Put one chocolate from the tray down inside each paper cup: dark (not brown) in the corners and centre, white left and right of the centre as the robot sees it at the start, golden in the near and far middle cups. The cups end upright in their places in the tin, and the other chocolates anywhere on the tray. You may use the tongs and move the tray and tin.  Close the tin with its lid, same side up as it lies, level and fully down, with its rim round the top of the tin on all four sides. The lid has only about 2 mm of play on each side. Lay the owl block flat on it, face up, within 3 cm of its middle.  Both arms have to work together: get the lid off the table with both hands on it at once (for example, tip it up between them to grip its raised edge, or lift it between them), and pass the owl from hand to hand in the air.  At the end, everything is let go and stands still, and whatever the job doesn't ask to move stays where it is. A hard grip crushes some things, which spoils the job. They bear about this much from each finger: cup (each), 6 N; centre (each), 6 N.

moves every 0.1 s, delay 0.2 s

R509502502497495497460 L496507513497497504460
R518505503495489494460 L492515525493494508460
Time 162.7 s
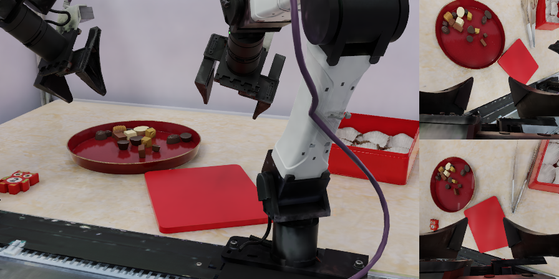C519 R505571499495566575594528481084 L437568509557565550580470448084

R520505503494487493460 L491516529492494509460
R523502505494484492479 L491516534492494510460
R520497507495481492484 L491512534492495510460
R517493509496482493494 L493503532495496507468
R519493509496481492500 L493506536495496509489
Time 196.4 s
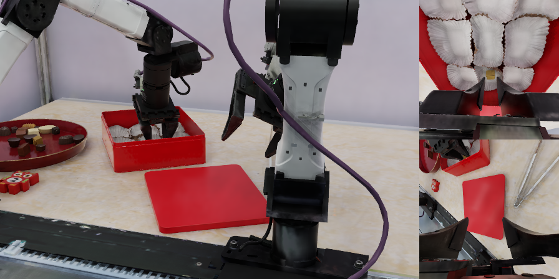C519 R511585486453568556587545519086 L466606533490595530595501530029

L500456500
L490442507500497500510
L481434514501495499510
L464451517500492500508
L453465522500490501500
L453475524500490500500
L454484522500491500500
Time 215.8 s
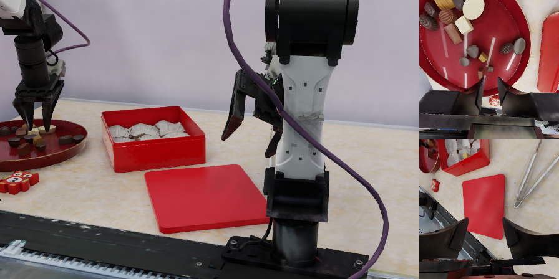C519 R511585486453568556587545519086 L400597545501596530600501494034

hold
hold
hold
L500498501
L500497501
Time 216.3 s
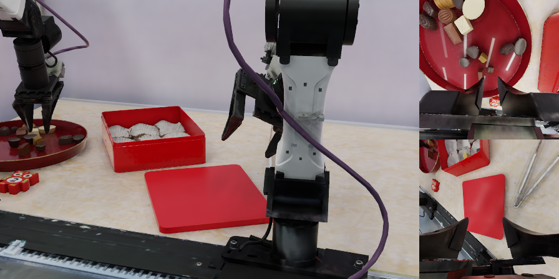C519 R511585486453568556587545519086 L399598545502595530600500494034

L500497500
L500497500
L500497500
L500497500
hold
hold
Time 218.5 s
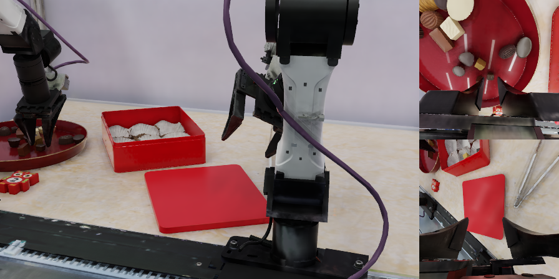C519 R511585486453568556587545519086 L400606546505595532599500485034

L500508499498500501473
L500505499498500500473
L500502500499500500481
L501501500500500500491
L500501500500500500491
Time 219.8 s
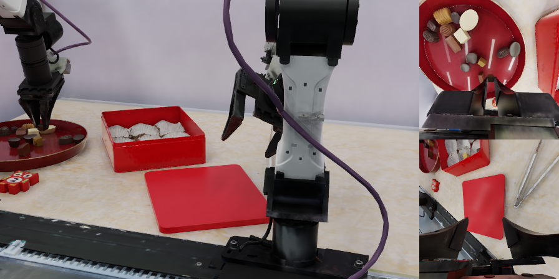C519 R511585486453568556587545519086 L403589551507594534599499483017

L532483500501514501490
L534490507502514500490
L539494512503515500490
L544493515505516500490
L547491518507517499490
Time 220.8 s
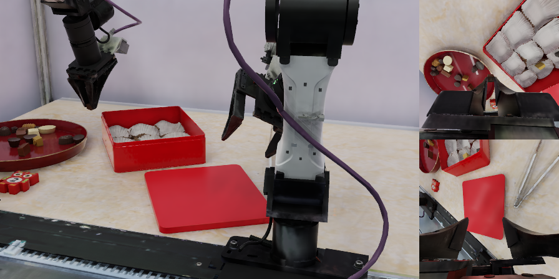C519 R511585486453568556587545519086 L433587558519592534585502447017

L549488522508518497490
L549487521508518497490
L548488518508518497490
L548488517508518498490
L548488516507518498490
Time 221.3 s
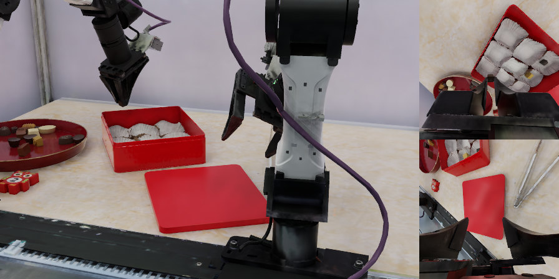C519 R511585486453568556587545519086 L451587566528589536572505431017

L547490516507518498490
L541492512506518499490
L534494508505516499490
L529493505504514499490
L519491502503510499490
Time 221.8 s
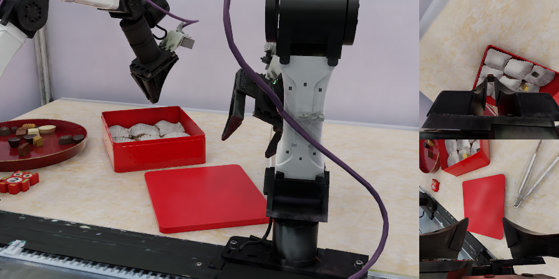C519 R511585486453568556587545519086 L466588573537586536557510418017

L514494500502507499490
L509498498501504499490
L508500499501503499490
L509501499501502498490
L510502500502502498490
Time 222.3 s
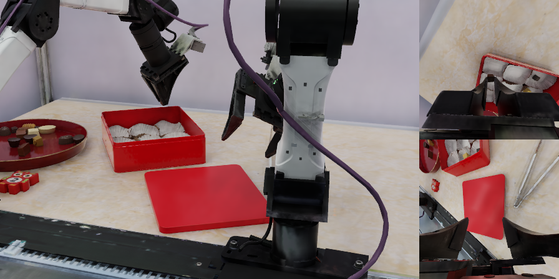C519 R511585486453568556587545519086 L469589574538586534552511415017

L511502500502502498490
L510504500502502498490
L509505499501502498490
L508502499
L508499499
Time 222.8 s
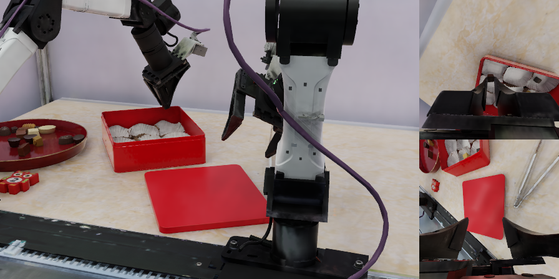C519 R511585486453568556587545519086 L470592574539586534551511415017

L507496499
L507495499
L507495499
L507495499
L506495499
L505496499
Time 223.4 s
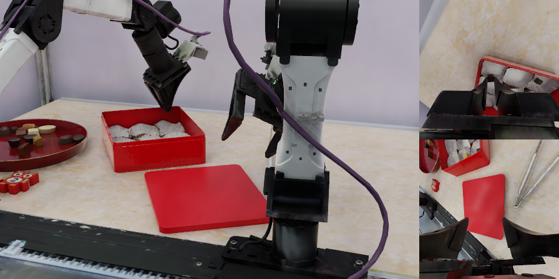C519 R511585486453568556587545519086 L471593574539585534551510415017

L503496500
L501496501
L500496501
L499497501
L499497501
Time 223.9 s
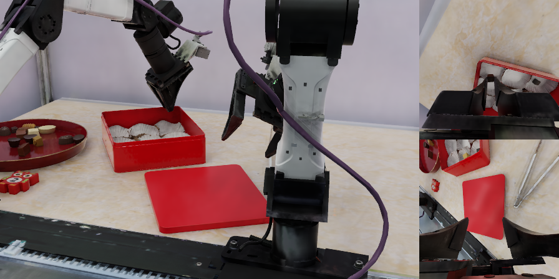C519 R511585486453568556587545519086 L472593574541585534550510414017

L499497501
L499497501
L499497501
L499497501
L499497501
L500497500
L500497500
L500497500
L500498500
L500497500
L500498500
L500498500
L501508500
L502519500
L502526500
L501528500
L502525501
L502526502
L502528501
L502529501
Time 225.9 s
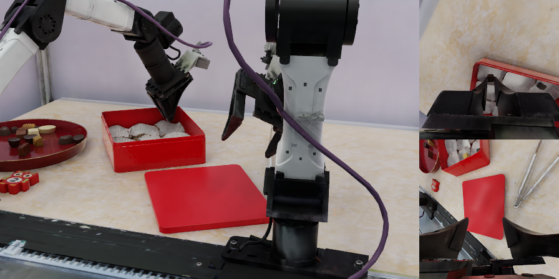C519 R511585486453568556587545519086 L472600573541585534550511414017

L501524501
L501521500
L500519499
L499518498
L498519497498500502490
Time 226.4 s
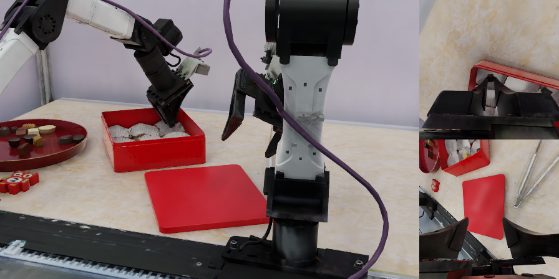C519 R511585486453568556587545519086 L473603574542583536550511414017

L498519496498500503490
L498518496498500503514
L498515497498500502508
L499509498499500502506
L499503499
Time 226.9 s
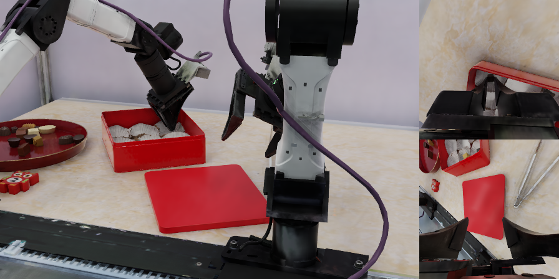C519 R511585486453568556587545519086 L473607574541584534550511414026

hold
L501497501
L500497501
L500474501
L500452501
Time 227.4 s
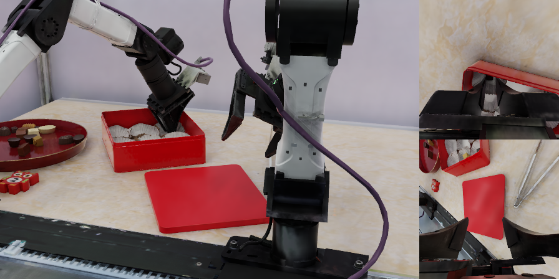C519 R511585486453568556587545519086 L473608573541585534550510414024

L490434499500499500525
L480424497500497500525
L462442489497494501519
L452453486496492501500
L444463489496489500500
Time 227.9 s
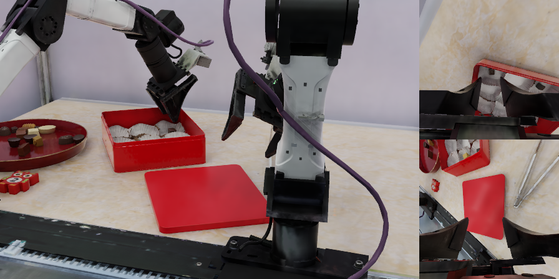C519 R511585486453568556587545519086 L472595572540586533550510414048

L456475493497491500500
L459482493497490500500
L460486491497491500500
L452487488496489500500
L463481494499491498500
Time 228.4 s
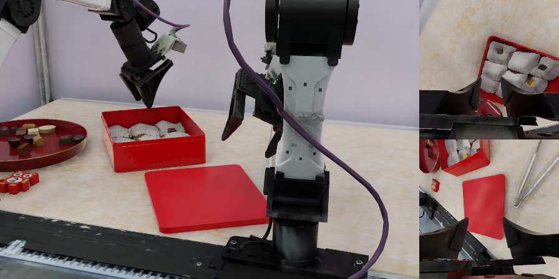C519 R511585486453568556587545519086 L454590568533589531558507419049

L462478497500490497500
L461479496500490497500
L455484491498489498500
L465484494499491498500
L465483495499491498500
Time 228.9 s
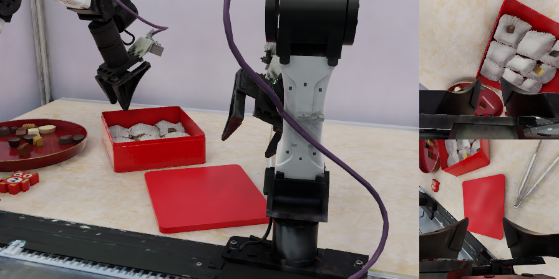C519 R511585486453568556587545519086 L440589566529591531565506424049

L464484492499491498500
L456487487497490498500
L463486490498491498500
L463485491498491498500
L464487489498492498500
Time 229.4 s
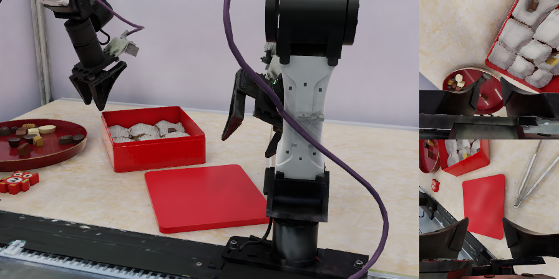C519 R511585486453568556587545519086 L425588564524592532573505432049

L456490484496491499500
L464490486497493498500
L463489487497493499500
L464490485497494499500
L457491482495493499500
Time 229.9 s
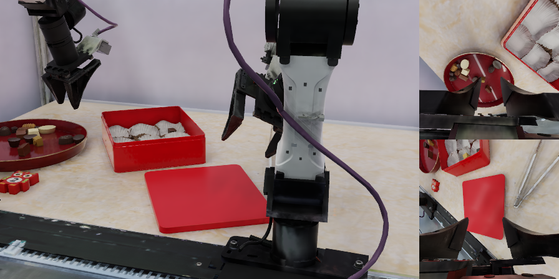C519 R511585486453568556587545519086 L412587562520592533580504440049

L465491485496494499500
L464490485496494499500
L465491483496494499500
L458493480495493499500
L466492482496494499500
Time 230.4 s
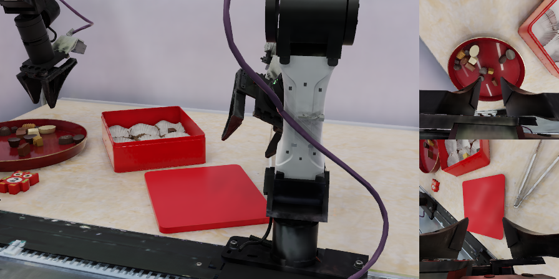C519 R511585486453568556587545519086 L397587559516594530585502448049

L469499484497495499500
L477505484497497499500
L477510485497497498500
L480506490498496498500
L487505496501498498500
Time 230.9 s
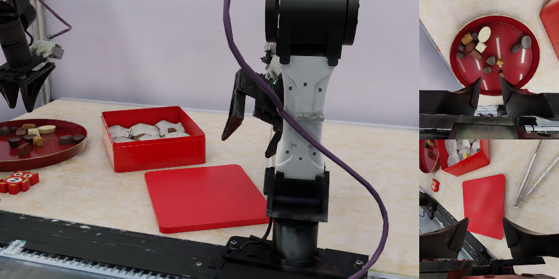C519 R511585486453568556587545519086 L385591555513596526589500455049

L495506498
L499508497
L499507497
L500506499
L499506499
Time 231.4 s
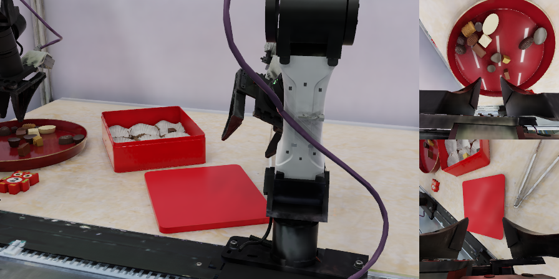C519 R511585486453568556587545519086 L383594554512596526590501456049

L499506499
L499507498
L499505497
L499504497
L499502497
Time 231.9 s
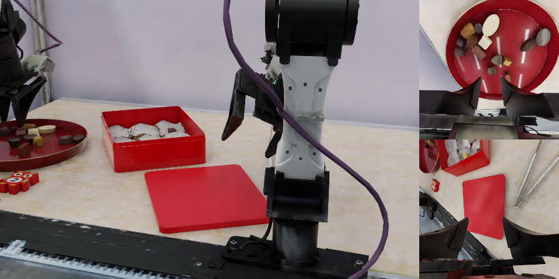C519 R511585486453568556587545519086 L383597555512595528589502455049

L499502496
L499502496498499498500
L499502495498499498500
L499501495
L500501496
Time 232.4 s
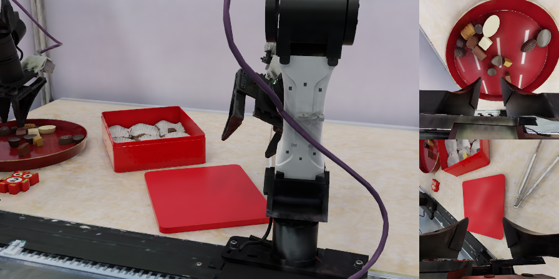C519 R511585486453568556587545519086 L382597555513595528590501456049

L500501496
L501500497
L500500497
L500500497
hold
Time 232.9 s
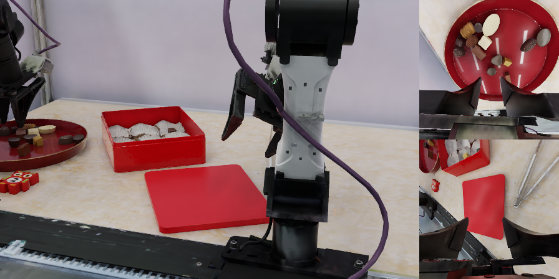C519 R511585486453568556587545519086 L382597554514595528590500456049

hold
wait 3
L500506500
L501513500
L501517500
L501518504
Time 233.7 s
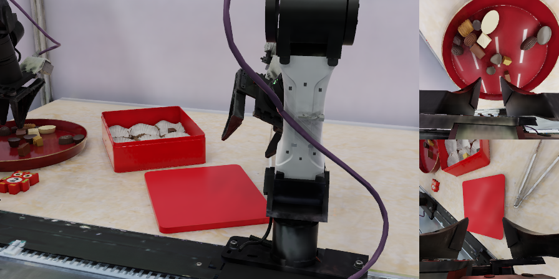C519 R511585486453568556587545519086 L382598552514596526590499456049

L501517507
L501517509503500500500
L501516509503500500500
L501517509503500500500
L501512508503500500500
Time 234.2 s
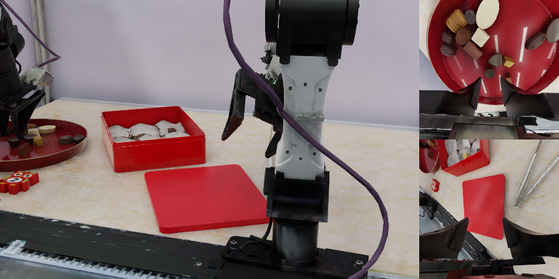C519 R511585486453568556587545519086 L382605551514596524590498456049

L501507508503500500500
L501502508503500500500
L501501508503500500500
L501501507
L501501506
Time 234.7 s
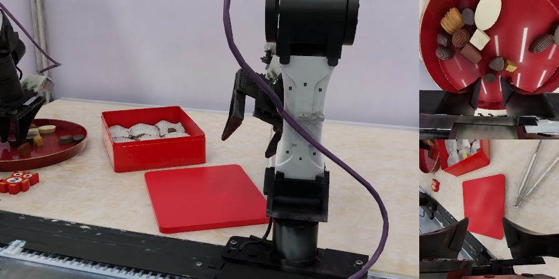C519 R511585486453568556587545519086 L382608552514596525590499456049

L501501505502500500464
L501501503501500500464
L501500502501500500474
L501500500500500500486
L500500500500500500486
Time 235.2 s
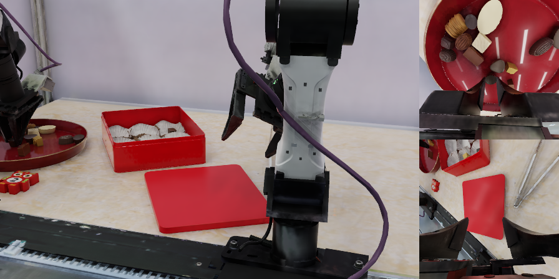C519 R511585486453568556587545519086 L382608553514595527590499456028

L500500500500500500486
L500479500
L500458500
L507439500
L514425501
L527436496502505500490
L538455490499509500490
L539474485497510501490
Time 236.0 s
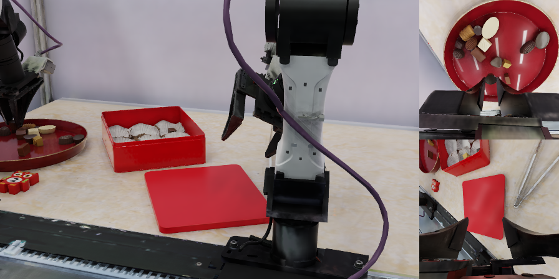C519 R511585486453568556587545519086 L386592557515594529589500455028

L539485487497510501490
L539488491498509501490
L538489496500508501490
L541491498500508501490
L541493498500508502490
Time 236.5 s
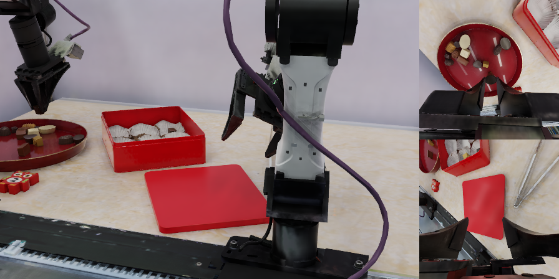C519 R511585486453568556587545519086 L405587552521595524579498439028

L539494498500508502490
L540494498500508502490
L540493499501508502490
L538493500501508502490
L539494499501508502490
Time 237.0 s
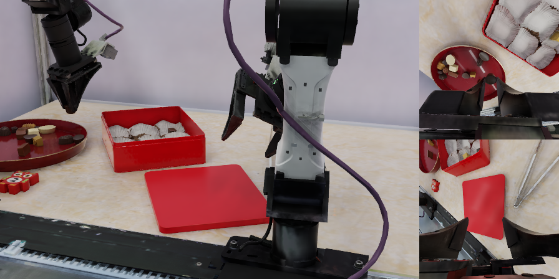C519 R511585486453568556587545519086 L421587551523595521571498430028

L540494499500508501490
L539494499500508501490
L540493498500509502490
L540493498500509502490
L539493497500509502490
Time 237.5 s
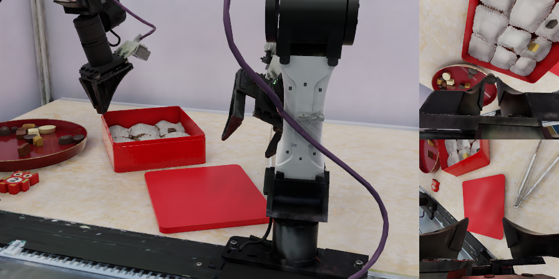C519 R511585486453568556587545519086 L439587551526595517561498421028

L538494497500509502490
L533495496500508502490
L528494497500507502490
L522494497500506502490
L513494498500504502490
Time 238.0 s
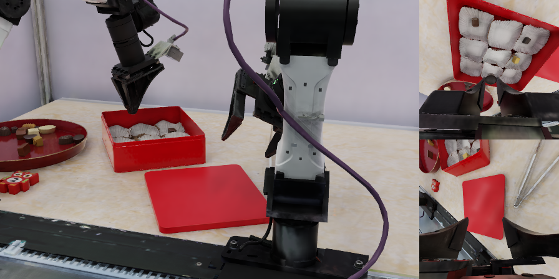C519 R511585486453568556587545519086 L457587550529595514550498413028

L507498499501503502490
L504502499501502502490
L504504500501502502490
L505505501501502502490
L505506502501502501490
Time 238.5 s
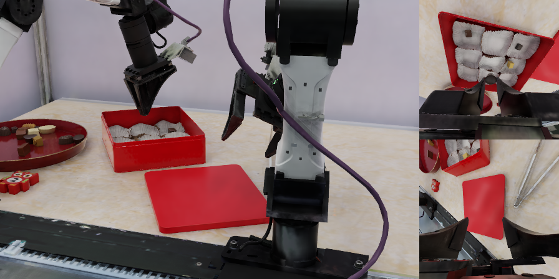C519 R511585486453568556587545519086 L460588549528595512547497412028

L506504503502502501490
L506501504503502500490
L506500504503502500490
L505499504503502500490
L503498504503502500490
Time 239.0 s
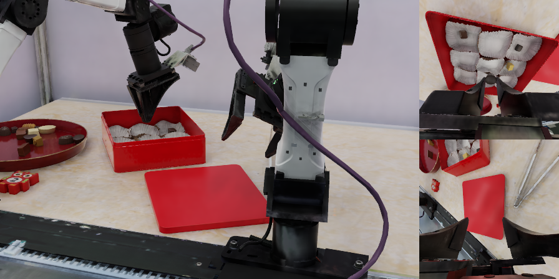C519 R511585486453568556587545519086 L462592549527596511546497411028

L502497504503501500490
L501496504503501500490
L501496503
L500497503
L500497502
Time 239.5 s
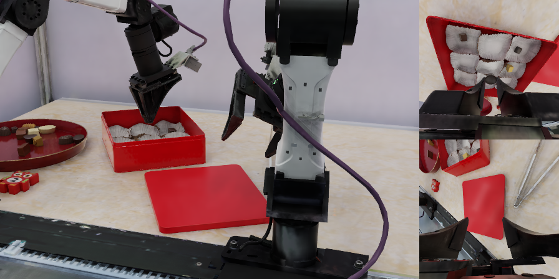C519 R511585486453568556587545519086 L462592549528595511546497411028

L500497502
L500497502
L500497502
L501497501
L501497501
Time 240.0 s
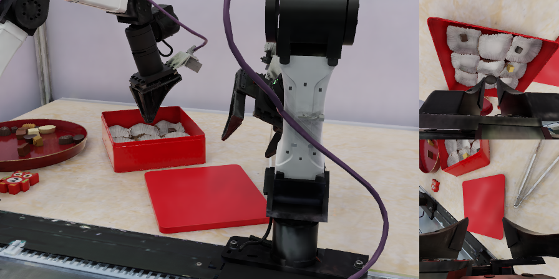C519 R511585486453568556587545519086 L462592549527595512545499411028

L501497501
L501497501
L501497501
L501497501
L501497501
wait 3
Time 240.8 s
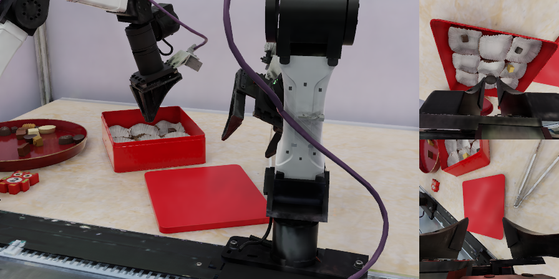C519 R511585486453568556587545519086 L463592550528595513545499411028

hold
L500511500
L501521501
L500528501
L499533499
L498534499
L499534500
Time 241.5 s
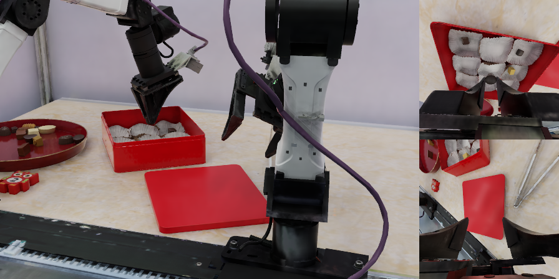C519 R511585486453568556587545519086 L463595550528595514545499411028

L499536500
L498538499
L497531498
L497524498
L497517498
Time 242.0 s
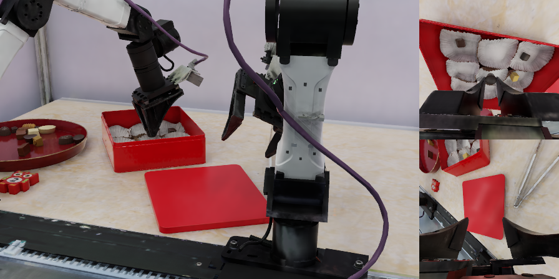C519 R511585486453568556587545519086 L464603551529595514545500411028

L497514498
L496515497498500502490
L495515496497500503490
L495514496497500503514
L496510497498500502508
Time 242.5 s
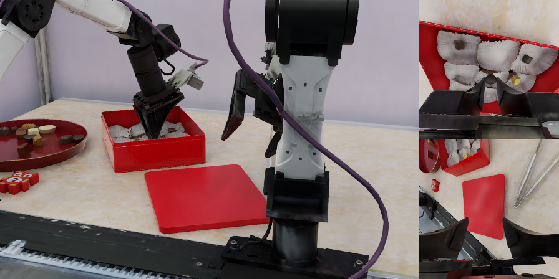C519 R511585486453568556587545519086 L464604551529595514545500411028

L497505498499500501506
hold
L501497501
L501497501
L501497501
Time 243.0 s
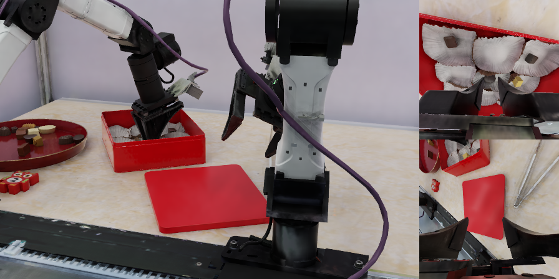C519 R511585486453568556587545519086 L463607550527596512545499411035

L500475501
L500453501
L493439502501497500517
L487431503501494499517
L472446500500486500513
L462459500499479500500
L455472503500473500500
L451482503500471500500
